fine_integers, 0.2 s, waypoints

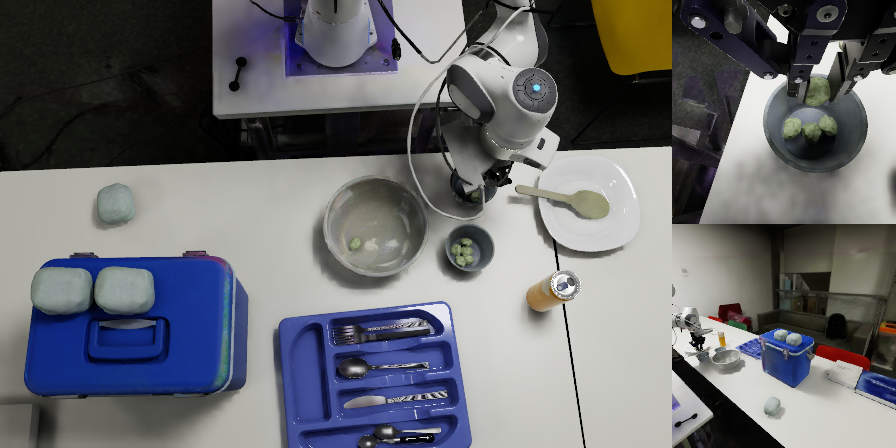R 346 295 109, -2 0 -100, 95 31 -2, 23. Camera 789 0 1248, -28 0 -96, 1 100 -1
34552,29506,10921,-18301,-25322,167,2272

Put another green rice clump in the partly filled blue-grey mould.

34745,30353,6447,-18504,-25408,-33,2273
